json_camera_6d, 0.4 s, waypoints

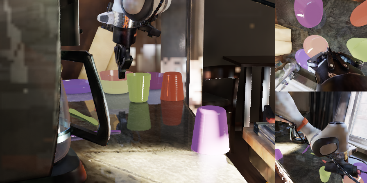R -53 -56 1361, -7 91 41, 32 41 -85, 2. Camera 271, 0 -98 -19
{"arm": {"position": [-0.053, -0.056, 1.361], "rotation": [0.943, -0.069, 0.326, 0.324, 0.411, -0.852], "gripper": 0.002}}

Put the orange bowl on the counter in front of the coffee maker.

{"arm": {"position": [-0.055, -0.110, 1.350], "rotation": [0.944, -0.069, 0.324, 0.322, 0.410, -0.853], "gripper": 0.000}}
